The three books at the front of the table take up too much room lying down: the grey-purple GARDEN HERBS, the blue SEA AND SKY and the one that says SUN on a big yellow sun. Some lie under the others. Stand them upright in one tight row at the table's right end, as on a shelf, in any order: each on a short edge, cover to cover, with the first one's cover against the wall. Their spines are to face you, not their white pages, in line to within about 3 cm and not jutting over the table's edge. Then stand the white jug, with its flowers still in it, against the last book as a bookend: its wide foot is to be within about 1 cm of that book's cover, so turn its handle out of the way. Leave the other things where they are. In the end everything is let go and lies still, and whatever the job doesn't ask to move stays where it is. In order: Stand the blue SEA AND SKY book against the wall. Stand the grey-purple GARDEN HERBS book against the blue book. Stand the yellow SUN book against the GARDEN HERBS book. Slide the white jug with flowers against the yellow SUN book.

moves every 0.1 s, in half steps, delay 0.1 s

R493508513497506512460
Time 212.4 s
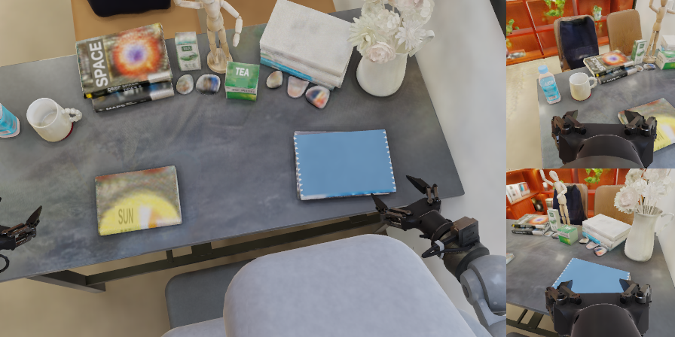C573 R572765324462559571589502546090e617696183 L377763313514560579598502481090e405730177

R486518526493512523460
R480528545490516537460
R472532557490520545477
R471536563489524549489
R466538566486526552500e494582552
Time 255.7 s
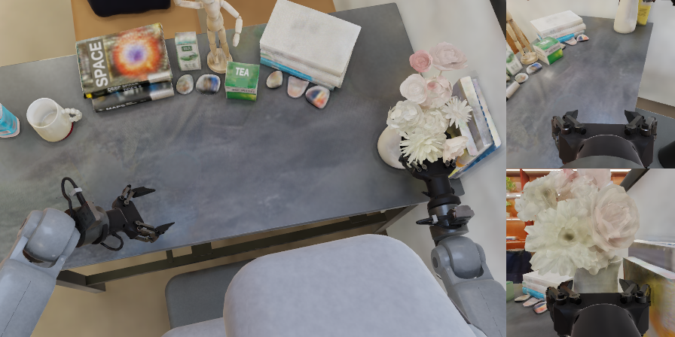C573 R596772360485507599599500515088e616726203 L450783315559571538554500416090e380714205

R511526406482500498500
R514538392474500496500
R514544396470500495500e496420437
R514548405468500495500
R510530430478500497500
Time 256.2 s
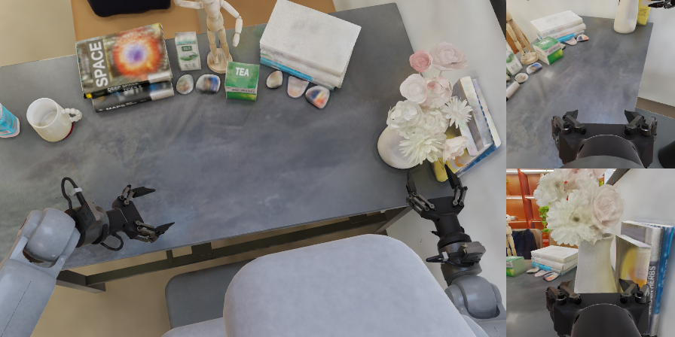C573 R599781337486525596599499515088e616711189 L450783315559571538554500416090e380714205

R508522448484500498500
R501510476492500500500
R500500492
R498496500
hold
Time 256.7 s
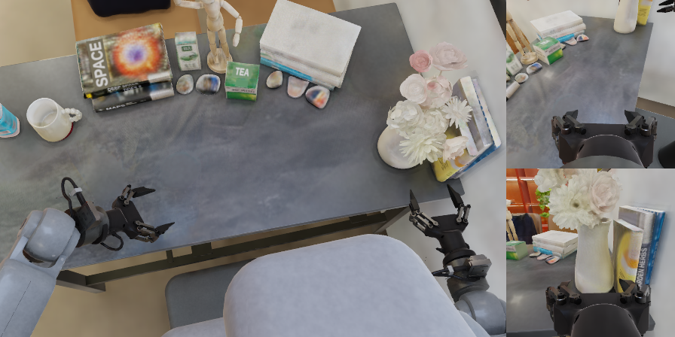C573 R601784329486534593599500515088e616703185 L450783315559571538554500416090e380714205

R496498499
hold
hold
hold
hold
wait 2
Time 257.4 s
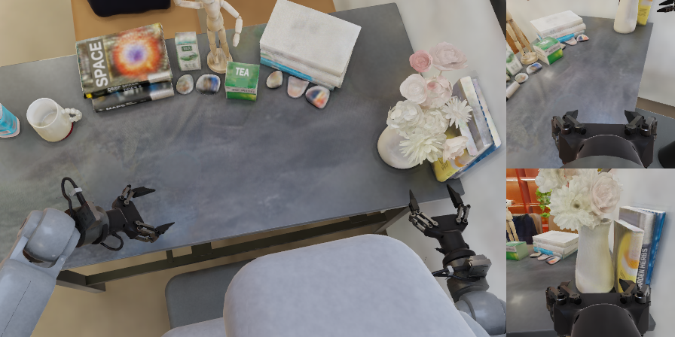C573 R600784329486534593599500515088e616702184 L450783315559571538554500416090e380714205

hold
hold
hold
hold
hold
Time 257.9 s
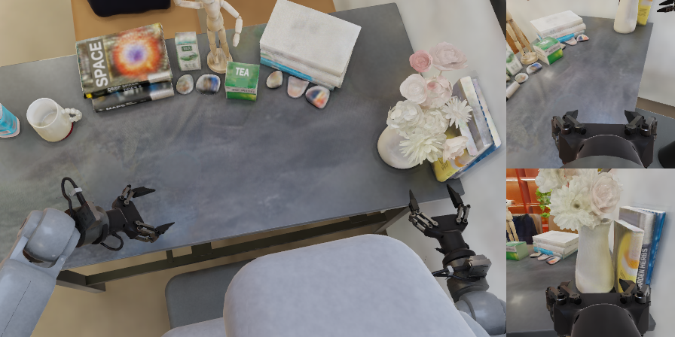C573 R600784329486534593599500515088e616702184 L450783315559571538554500416090e380714205

hold
hold
hold
hold
hold
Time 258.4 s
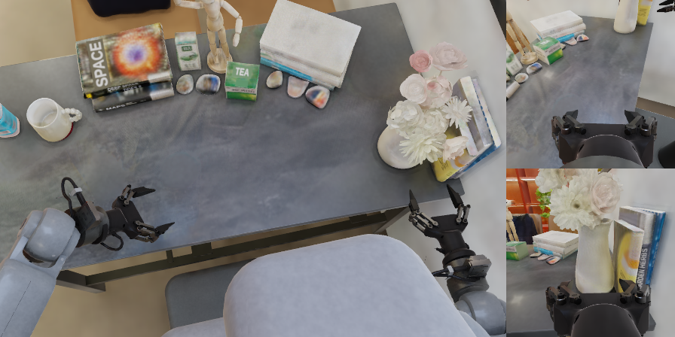C573 R600784329486534593599500515088e616702184 L450783315559571538554500416090e380714205

done
